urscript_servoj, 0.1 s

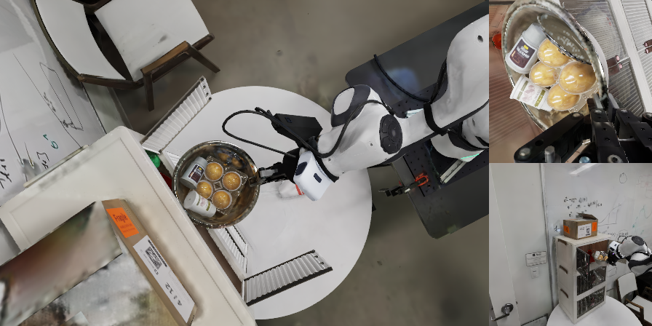R joints 59 -20 -80 -136 -64 175 -37, 607 -152 666, 72 -10 -68, -64 29 -72, 9. Camera 622 -167 1602, -1 -4 -100, -89 46 -1
servoj([1.0355, -0.3488, -1.4027, -2.3728, -1.1164, 3.0540, -0.6514])
rq_move(228)

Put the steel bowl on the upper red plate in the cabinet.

servoj([1.3220, -0.6215, -1.6023, -2.1951, -1.0232, 2.9035, -1.0177])
rq_move(255)
